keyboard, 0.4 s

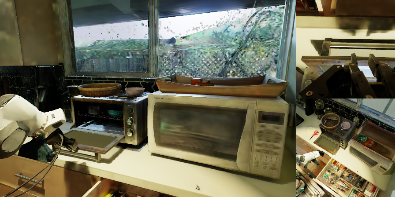R -321 350 721, 29 73 62, -92 3 40, 27. Camera 436, 0 19 98, 100 1 0

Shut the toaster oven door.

> d2 f13 w6 x1
